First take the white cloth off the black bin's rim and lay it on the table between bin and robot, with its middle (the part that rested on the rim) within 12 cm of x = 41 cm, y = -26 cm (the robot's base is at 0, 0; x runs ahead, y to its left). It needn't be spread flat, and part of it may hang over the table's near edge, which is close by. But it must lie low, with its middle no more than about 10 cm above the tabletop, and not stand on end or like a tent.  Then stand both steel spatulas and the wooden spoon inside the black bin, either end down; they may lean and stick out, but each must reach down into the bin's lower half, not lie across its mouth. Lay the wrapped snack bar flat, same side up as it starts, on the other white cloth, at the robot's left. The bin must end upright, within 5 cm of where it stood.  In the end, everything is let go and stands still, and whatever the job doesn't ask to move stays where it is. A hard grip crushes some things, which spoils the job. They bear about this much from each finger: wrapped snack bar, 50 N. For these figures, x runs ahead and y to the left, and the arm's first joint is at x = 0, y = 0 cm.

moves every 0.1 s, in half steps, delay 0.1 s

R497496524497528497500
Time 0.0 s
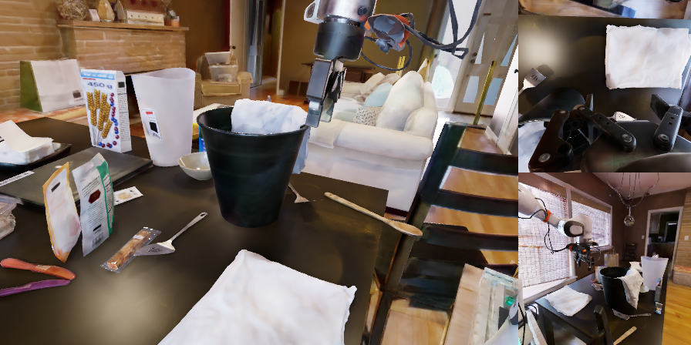C524 R530539390488599491459486410088e625447319

R492492549496558493500
R488486581492592488500
R484482604490614485500
R478480619488626484500
R476482626486632483500
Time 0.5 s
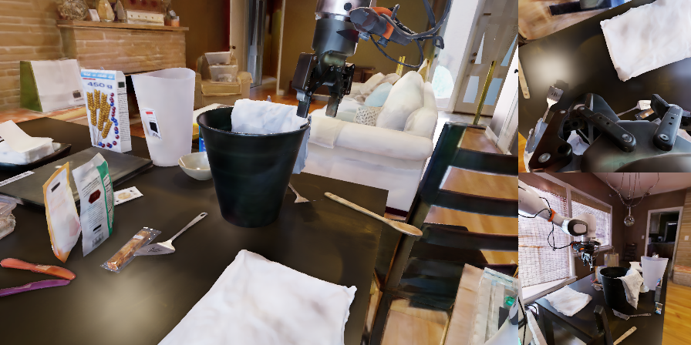C524 R529537402489599493418487444088e618446323

R475482627484632482500
R476480629484634482500
R477480627486634483500
R479480626488634484500
R481484619490634485500
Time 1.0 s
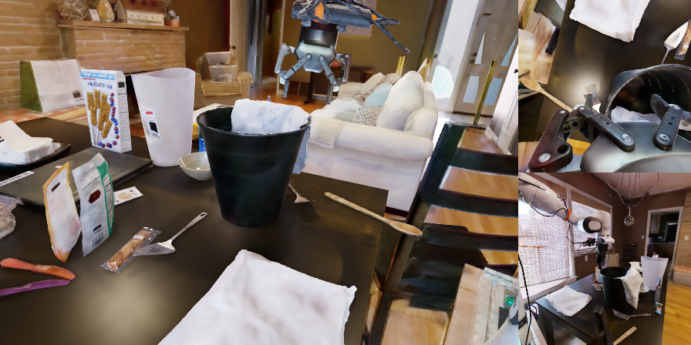C524 R526534424491599495403493525088e604445334

R483484615490634485500
R487488608493632485500
R489488604493632485500
R491492597494632487500
R494494592494634487500
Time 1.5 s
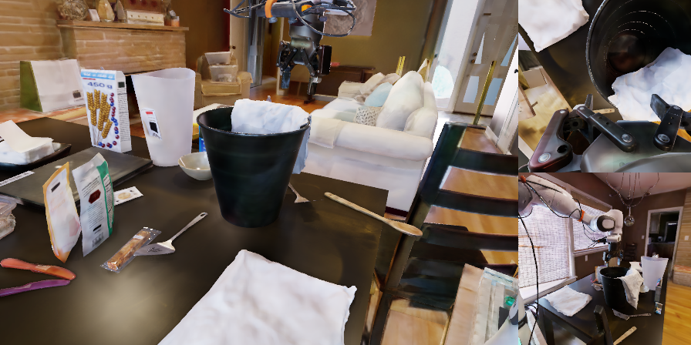C524 R523533444493600496454500589088e594448346

R498498586497632487500
R499502582497628487500
R499504572498618489500
R498508565499606490500
R498512559499586490500
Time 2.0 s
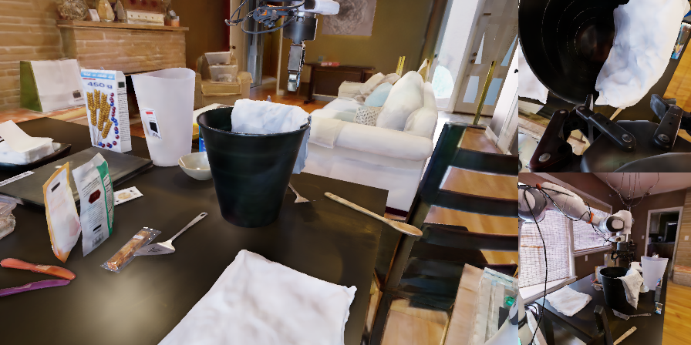C524 R523535458496600499530502595088e588452355

R497516555501570492500
R497510539501546492500
R498504525500528494500
R499496514500514494500
R501490507499508496500
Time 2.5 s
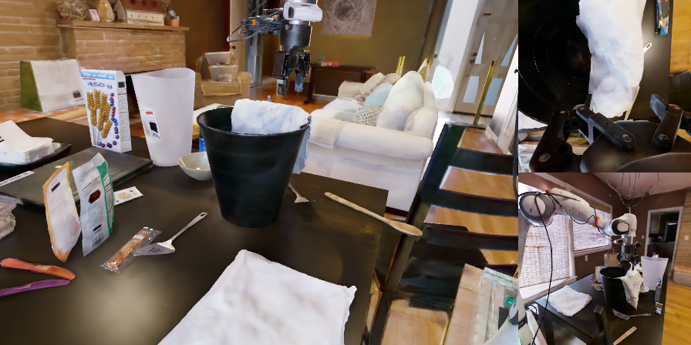C524 R522539464498600500556501583088e583456361

R503488503499504496500
R504488502
R503492503
R501496502
hold
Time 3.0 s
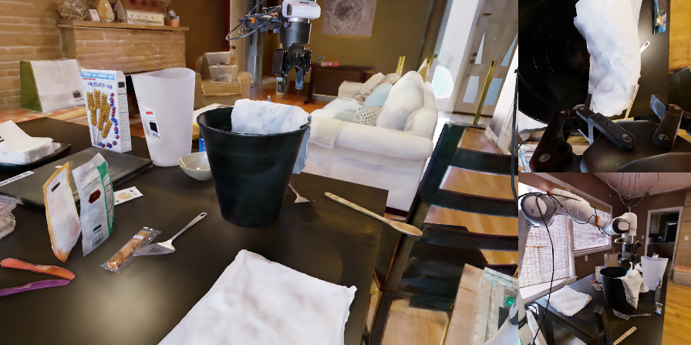C524 R523537465500600499557501582088e583456361

hold
hold
hold
hold
hold
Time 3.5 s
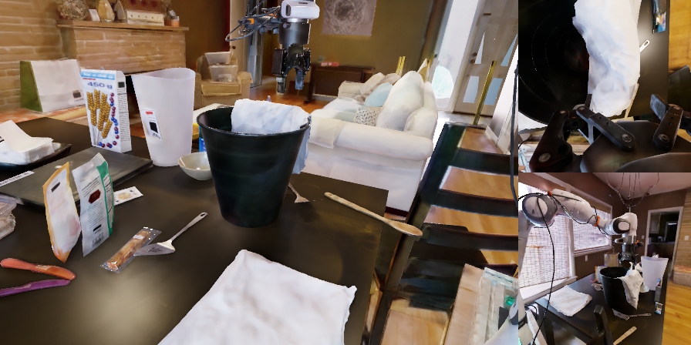C524 R523537465500600499557501582088e582457362

hold
R496516511501500502488
R492534525501500502488
R490554532501500502490
R487568537
R486568533
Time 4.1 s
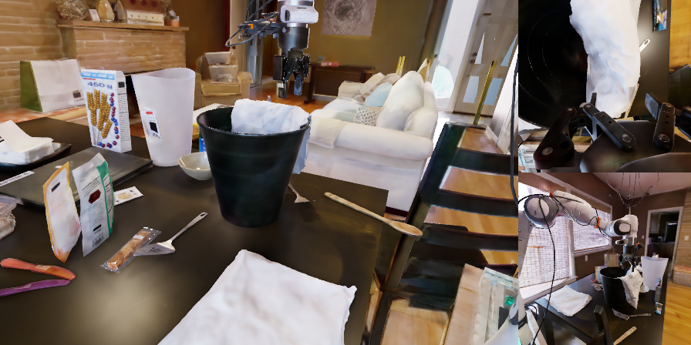C524 R523542467502600498558500582076e581458363

R487560527
R489538520502498506500
R489518515502498506500
R491504511504498507460
R491498511504498507460
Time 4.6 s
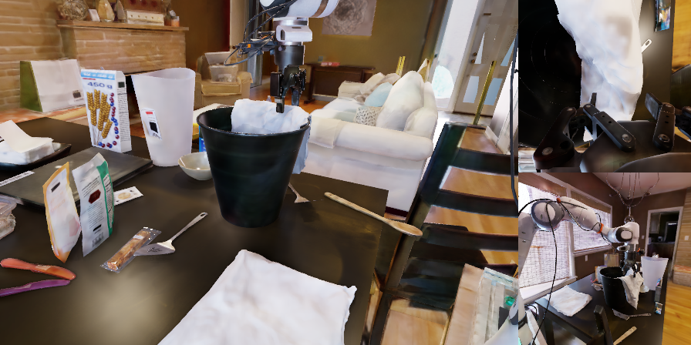C524 R522550469503600498558500582074e578461366

R491500511504498507460e493498492
R492502509504498507460e491500492
R491504505501498507460
R492506499500498506460
R495510497500498503461
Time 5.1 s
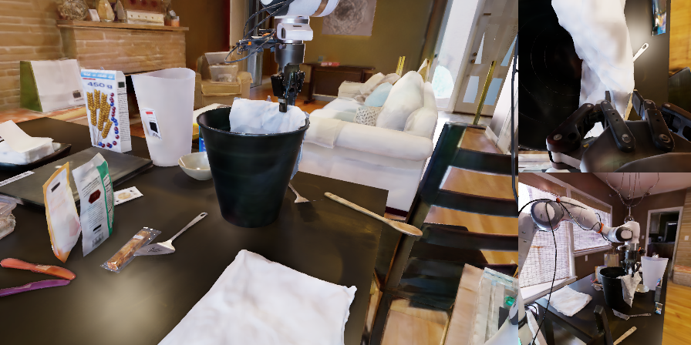C524 R521549470501600500558500582033e577461366

R497510497500500503467
R500484497498500501468
R502456496498500501468
R502416496
R503378495
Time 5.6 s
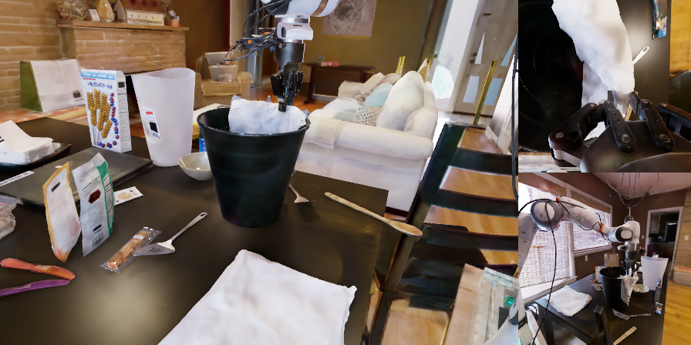C524 R521547471499600501557500582030e577460365

R503356492e503490485
R505350488e500492487
R503366485
R501384483
R503422485
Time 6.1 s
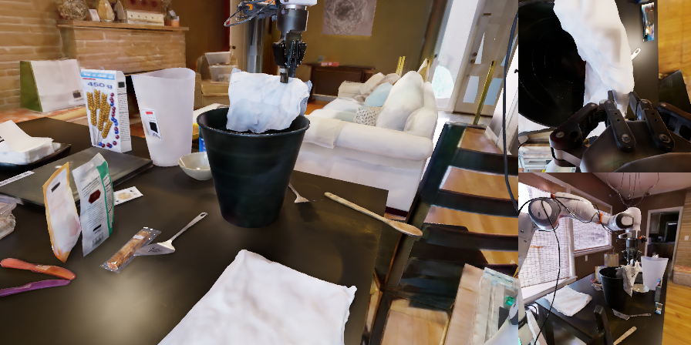C524 R520526472498600502557500582030e577460364

R507450486
R509470489
R509480489496502495490
R509480489496502495490
R508480491
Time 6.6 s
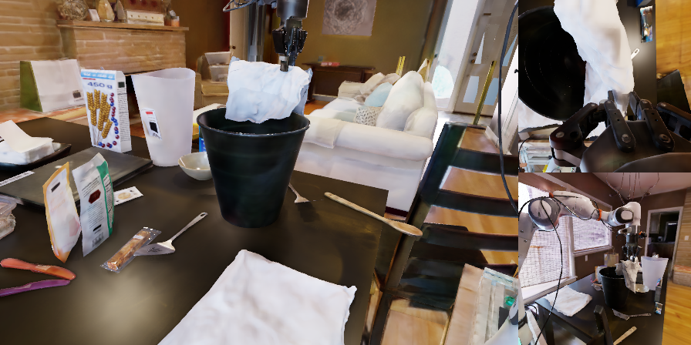C524 R520522471499600501557500582030e577460364

R506482492
R505488496
R503494500
hold
R503504503
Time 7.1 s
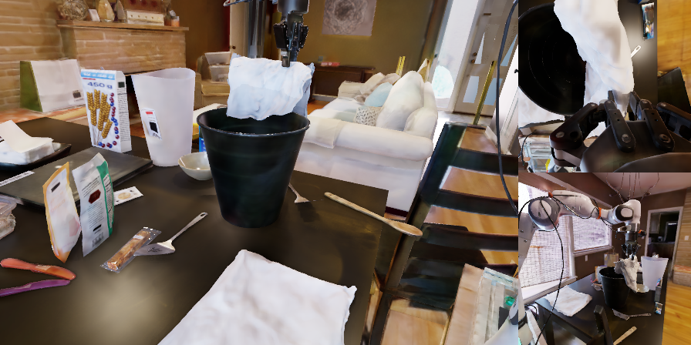C524 R521519470500600500557501582030e577460364

R503504503
hold
hold
hold
hold
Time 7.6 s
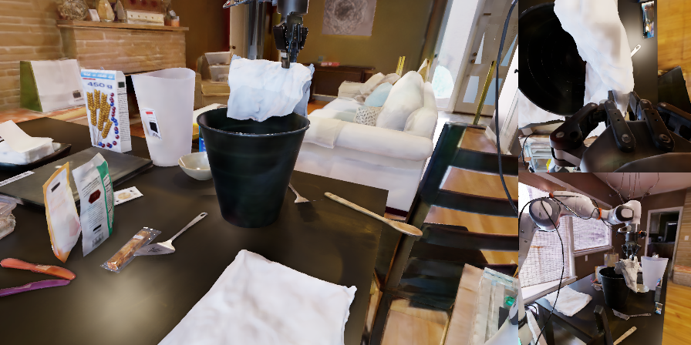C524 R521520470500600499557500582030e577460364

hold
hold
hold
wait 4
R531482500497500503490
R564466501494500505490
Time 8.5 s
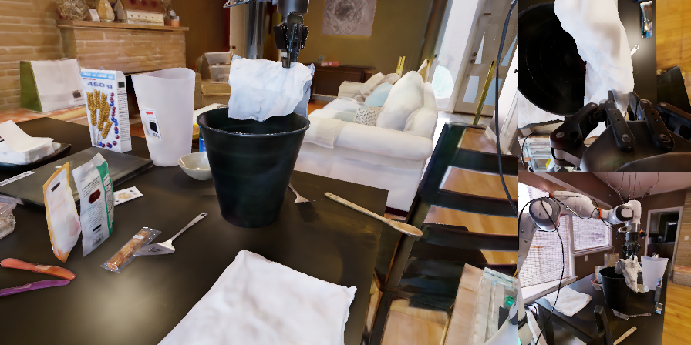C524 R522520470501600500558500582029e578459364

R607444477485500510490
R637426451476498515490
R644428410469500519490
R638440379463502524490
R621468346460506524490
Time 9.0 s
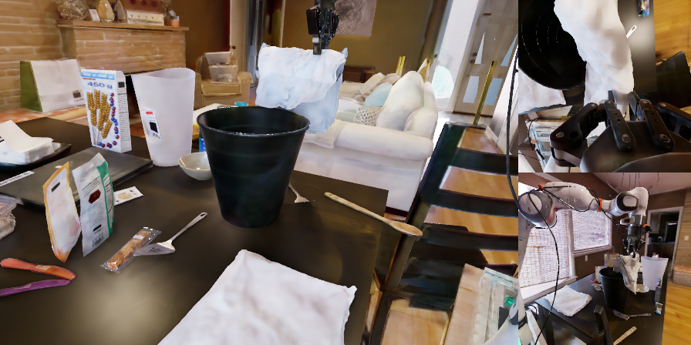C524 R546509465498599489561510578029e587455360

R605492328458506525490
R587520312459508522490
R575540304459508522490
R557562299460510521490
R542578298460512518490
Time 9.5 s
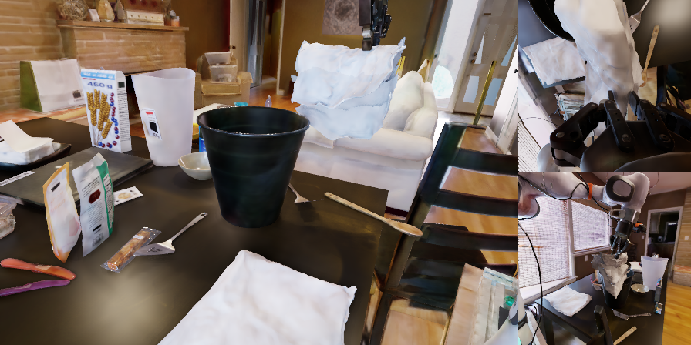C524 R566510438489593466565532569029e603448347

R524596300465510517490
R508610306467510517490
R487626322473508518490
R468640337479506518490
R451652360481504521490
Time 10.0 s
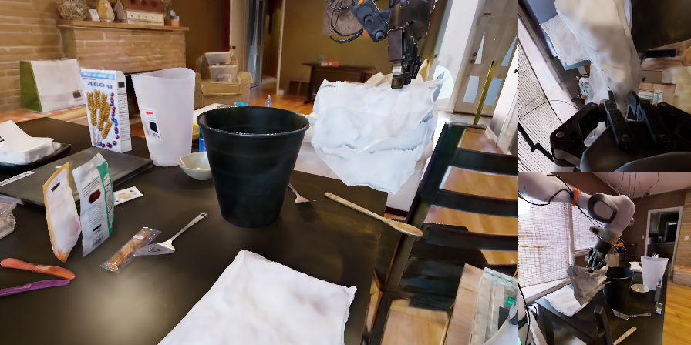C524 R571529407484583447566549557029e614445334

R440660378484502521490
R437668414482498526490
R440676446484492530490
R480648517482494528490
R521622580480494525490
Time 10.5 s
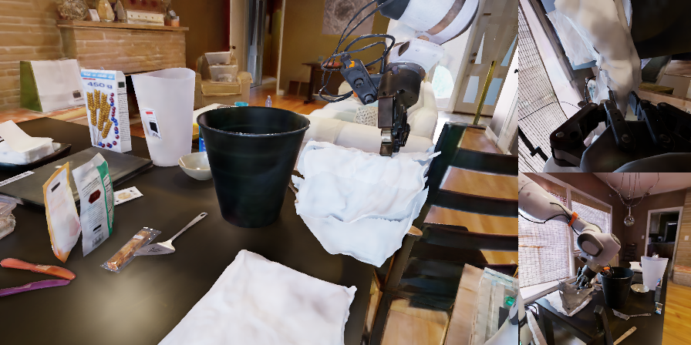C524 R564560392476574437557564552029e610447340

R549606621481498521490
R559600642483498517490
R554600630482496516490
R545606614482496513490
R534610595483494514490
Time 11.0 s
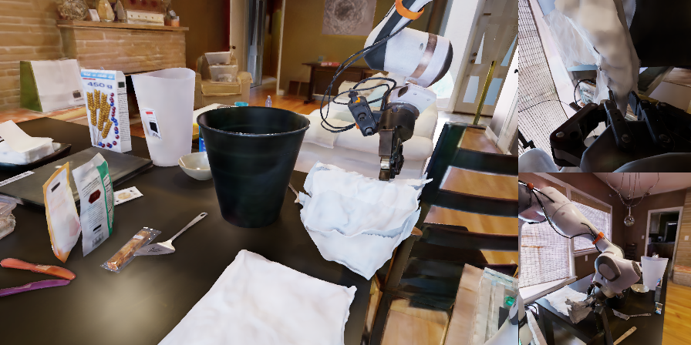C524 R575576411471567432553570547029e595455362

R528610579485494513490e451614642
R519604562486496515490e469608621
R513602555490498513490
R505614546495500510490
R499616533494500508490
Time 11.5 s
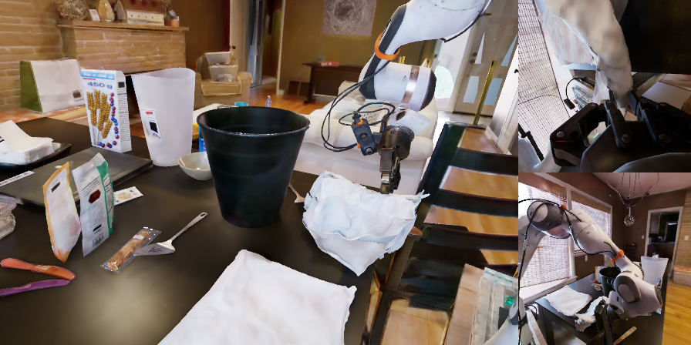C524 R581591422470561427549576543026e588470382

R497602527495498507473
R495584525499498508475
R494556524502500509475
R491534521502502509475
R489520518504504507540
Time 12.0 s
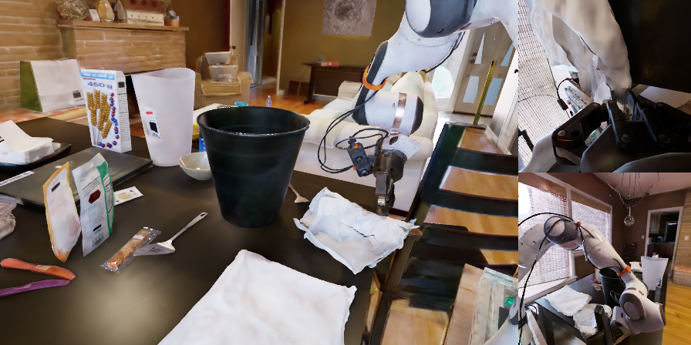C524 R583604424471558424548577541023e585481391

R489516515504504507540
R488516513504504507540
R489516509502504509534
R488514508502504509525
R492512507502502506516
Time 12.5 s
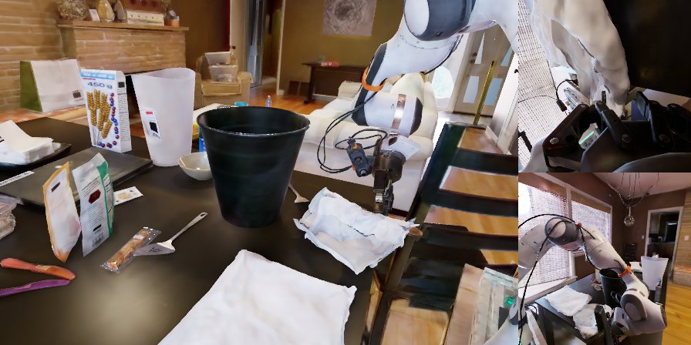C524 R582605425470558425547578541059e585482392

R495510504501502504507
R497504503
hold
hold
hold
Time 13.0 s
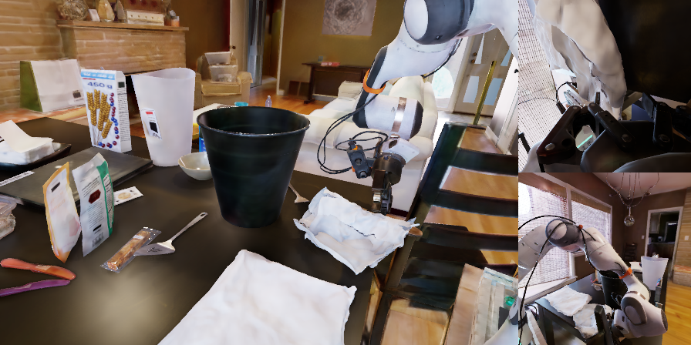C524 R581606426468558425546579541066e586482392

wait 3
R503482513505500496500
R506464529508500493500
R503442550521502485500
R501422565533506474500
R492410583547510457500
R483402588555514447500
R476418592557512443485
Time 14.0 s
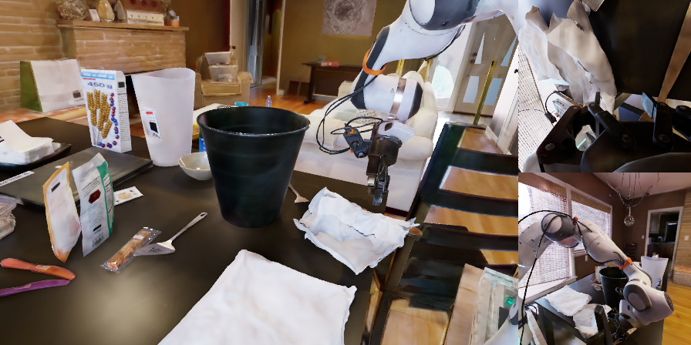C524 R580597443475577442558560555066e584476386

R474438593557510443485
R481478585549506450487
R488512579542502454500
R500542552528500462500
R512560535521498469500
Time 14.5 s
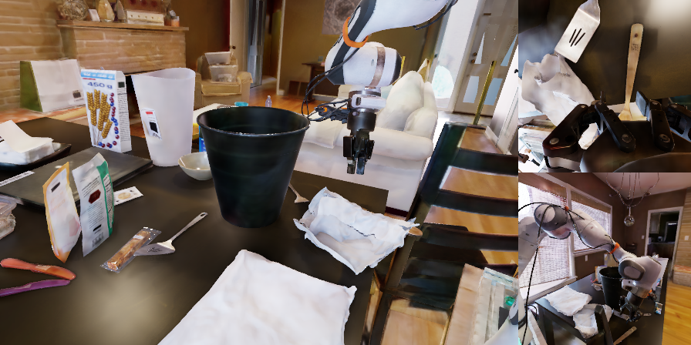C524 R572591461497596471572522566051e578468376

R520550517512498477500
R525534508507500484500
R523512502502500487500
R520498499502500490500
R517492498501500492500
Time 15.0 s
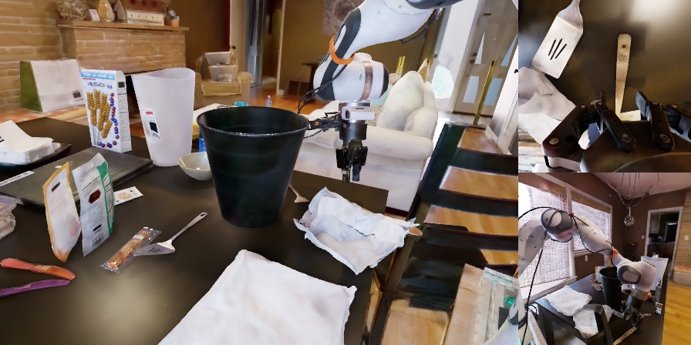C524 R573599464503597475572515568051e573471377

R514492498501500492500
R510494497500500494500
R505496496
R502500493
R502500493
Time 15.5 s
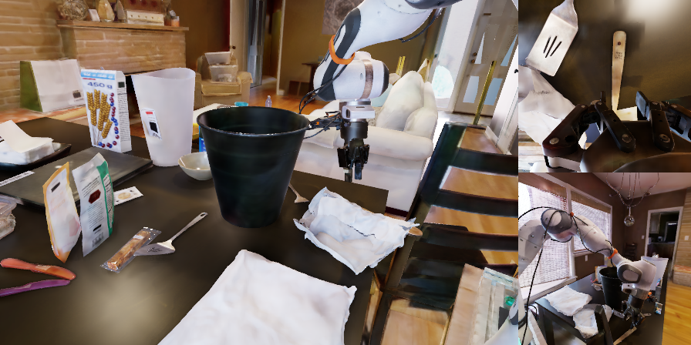C524 R575598464507597476572512568051e573471377

R503500495
hold
hold
hold
hold
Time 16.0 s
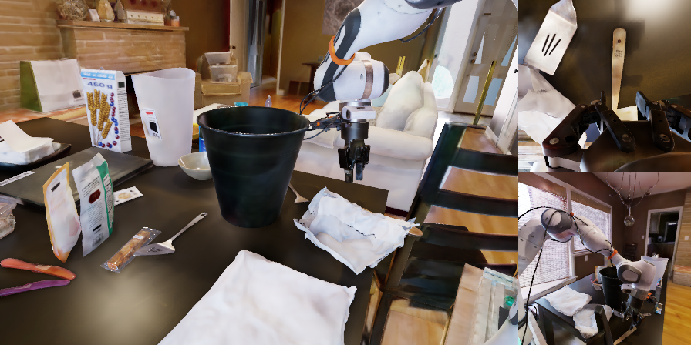C524 R575598464507597476573512568051e573471377

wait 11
R497522497
R496544495
R495566494500498500500
R496586498
R497590503
R498590507
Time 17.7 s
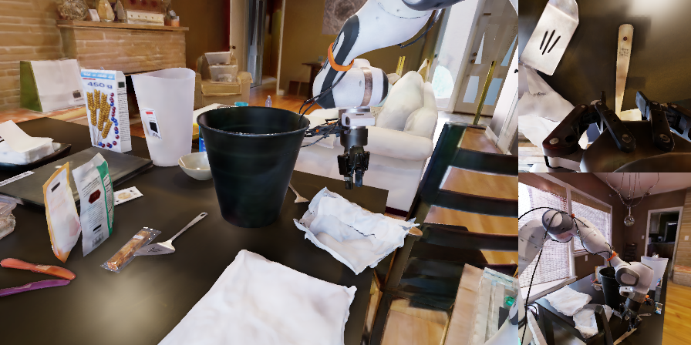C524 R575605460508596474572512568051e572473378

R498576510
R499564511
R497548515
R496538517
R496530517503500503460
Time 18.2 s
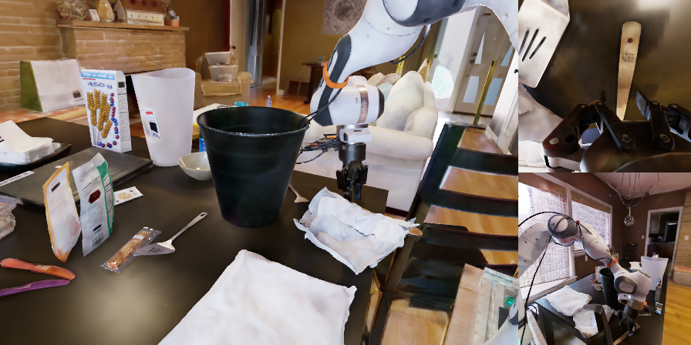C524 R576613459509596474572512568051e570477380

R494524518503500503460
R494522518503500503460
R494522518504500505461
R494522518504500505471
R494522518503500503481
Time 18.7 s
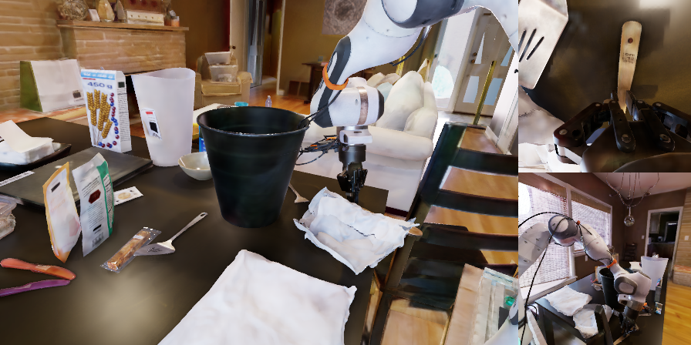C524 R575614460508596475572512568009e570477381

R496520514501500502491
R498516513
R497516508
R497514505
R497514503
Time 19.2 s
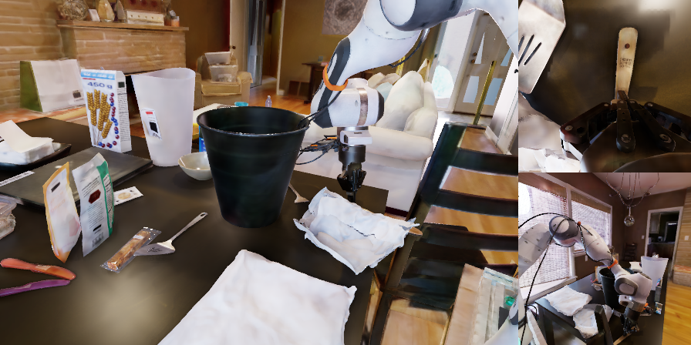C524 R575615461507597475572512568000e570478381

R497514503
R497514503
R497514503
R497514500
R497514500
R497514500
R497514500
R497514500
R497510500500500500540
R497506500500500500540
R499506498503500497540
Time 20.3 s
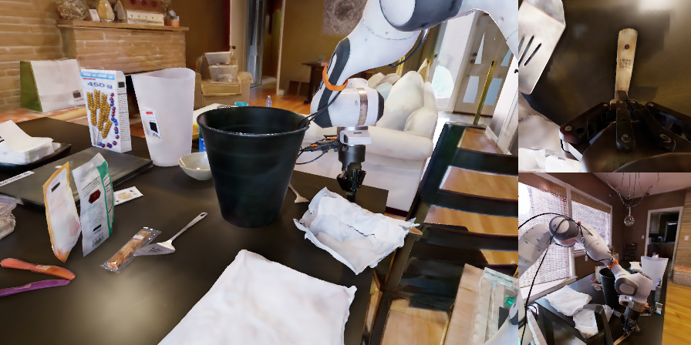C524 R575614462506597476572512568011e570478381

R503506497505500493532
R506508495506500492523
R505504490507502489514
R504498489505502490505
R500500500500500500500
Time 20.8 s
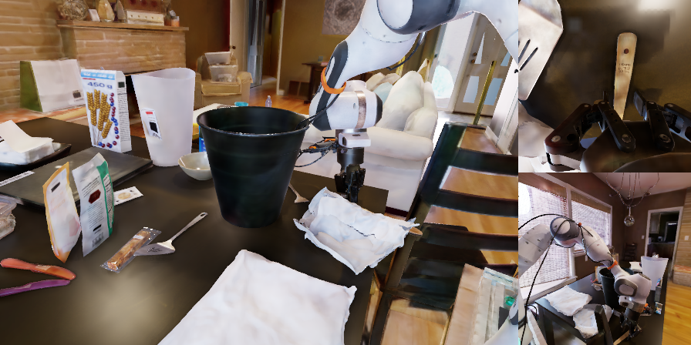C524 R575616462507597478572510569044e569479382

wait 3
R502500496502500499500
R505498493505502496500
R508500491508502493500
R510500487508502491500
R508502482506502492492
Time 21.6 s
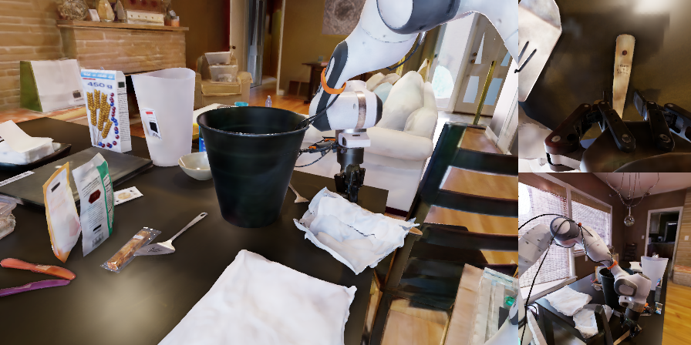C524 R575616463508598479571509569044e569479381

R508502482506504492492
R507502481502504493492
R503502476500504494500
R503502476500502494500
R503502476500502494500
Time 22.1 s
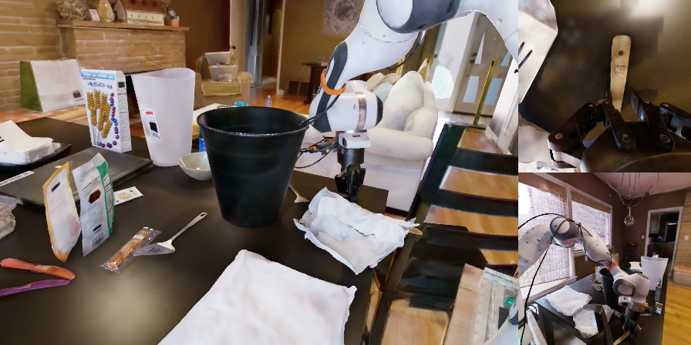C524 R575616464509598482572507569034e568479381

R503502476500502494500
R503502476500502494500
R503502476500502494500
R503502476500502494500
R503502476500502494500
R503502476500502494500
R503502476500502494466
R503502476500502494466
R502502475498502494468
R501502473498502494478
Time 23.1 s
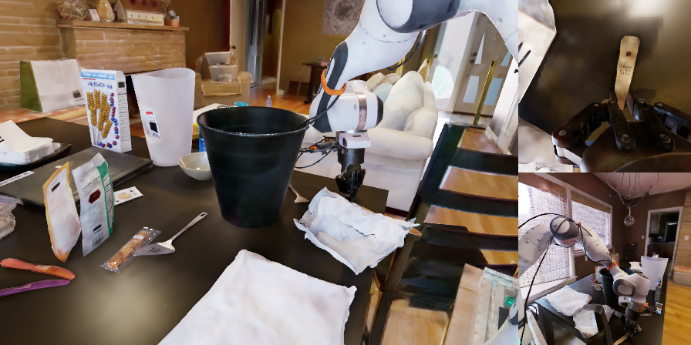C524 R576616464509598483572506569018e568478380

R501502473498502494482
R502502475497502497482
R504502480497502497482
R505502485
R507502489
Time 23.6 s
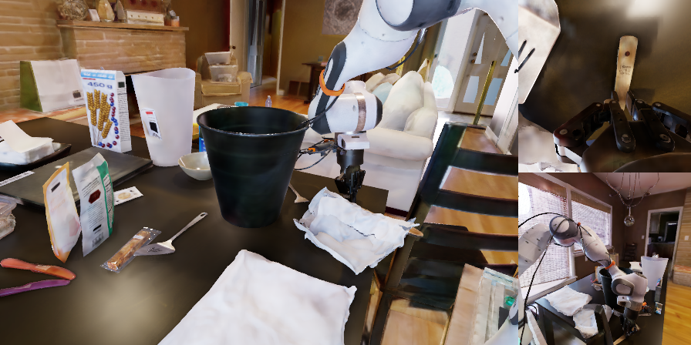C524 R575616462510598483573505569018e567478379

R508502491
R506502492
R506502492
R506502492
R506502492
R508502493
R508502493
R508502493
R506502495
R506502495
R506502495
R506502495
R506502495
R506502495
R506502495
R503480500
R501458504498502501490
R496424514501506507490
R494390526502508514490
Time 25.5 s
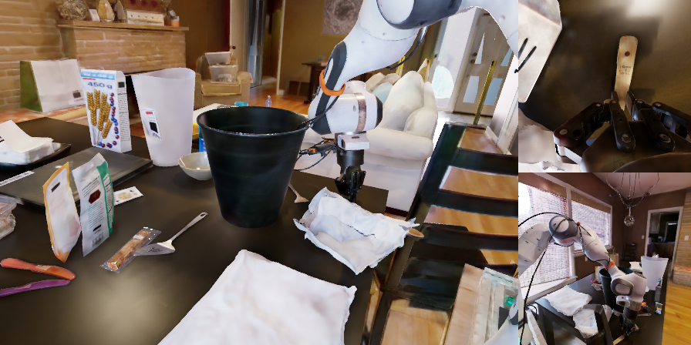C524 R575616461510598482573505568018e568476378

R485346541504512523490
R479314552506514529490
R466292558509516535490
R456282562510518539490
R446282560511516541490
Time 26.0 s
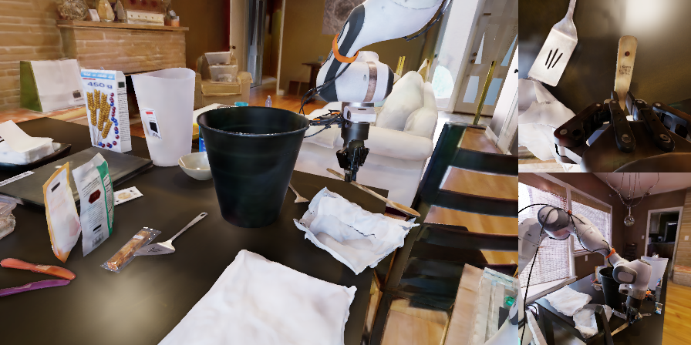C524 R571591467497599486577512563018e576466372

R438284556512514542490
R431288551514512541490
R425292548514510538490
R419294543514508535490
R412296539516506534490
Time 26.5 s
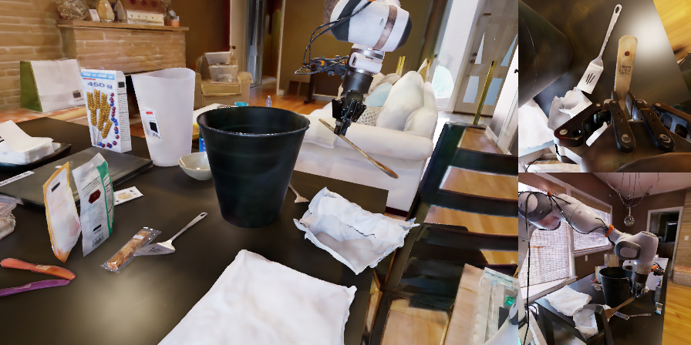C524 R559559475475597495577523559018e586457364

R400300531516502531490
R392304524516500531490
R385308517516498528490
R381312512518496527490
R374322503518494524490
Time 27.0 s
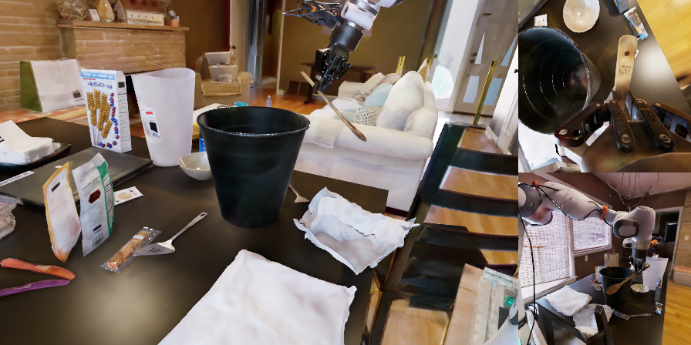C524 R539529478460592505573529562018e590453358

R366330497520494523490
R355350487523492520490
R348368483526492518490
R343414474530492514490
R344454465535492510490
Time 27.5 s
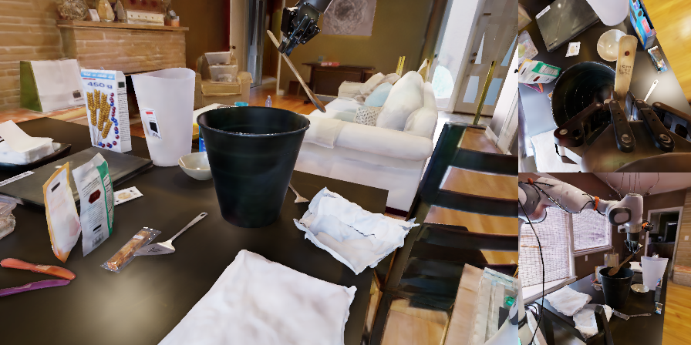C524 R510509473450586513566528570018e589451353

R370520459535494504490
R398570455534496503490
R441610459530500501490
R471630467528504499490
R499632480526504499490
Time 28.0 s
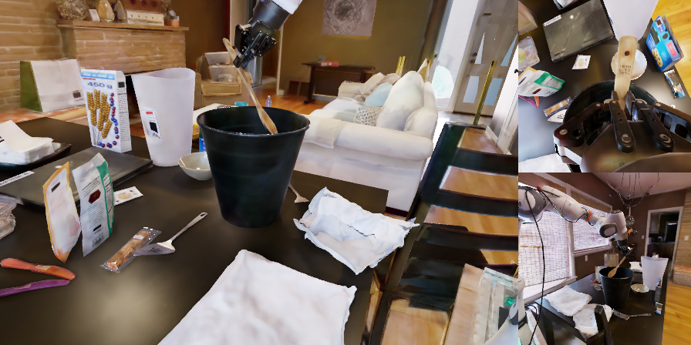C524 R487526462449582526564516575018e584451349

R509630489524504500490
R514618501521504503490
R513608512518504503490
R511592519517504501490
R508580528515504503490
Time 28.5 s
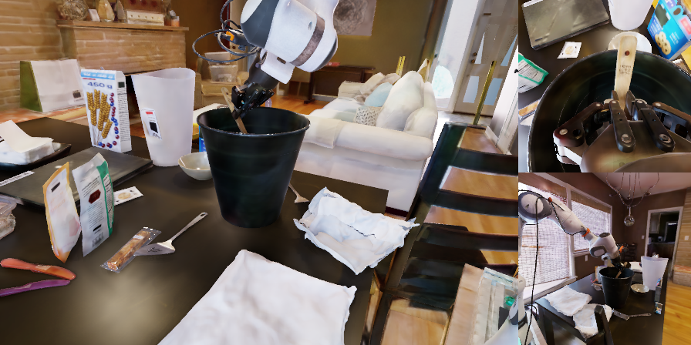C524 R489555456452580535566507575018e578453350

R506564532514502504490
R503554534511502504490
R500538537508500503490e469526532
R496526538507500505490
R490506540507500505520
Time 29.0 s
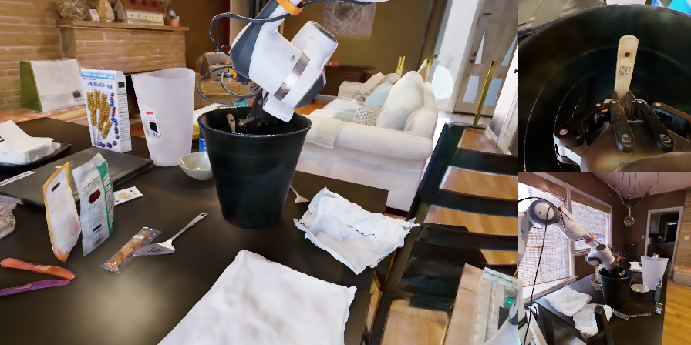C524 R492571454453580538567504574018e572457354

R483490541508500506520
R481480543508500506520
R481474543507500508513
R481470543507500508500
R484470543507502508500
